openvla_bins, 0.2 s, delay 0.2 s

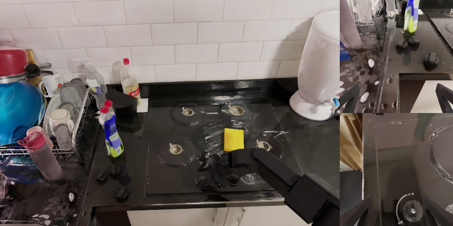R 110 232 915, -70 45 55, 12 -69 71, 65. L -279 329 775, -2 -40 91, 100 -4 0, 99. Camera 854, -3 -72 -69

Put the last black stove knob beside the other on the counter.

143 126 130 128 126 126 163 128 128 128 128 128 128 253
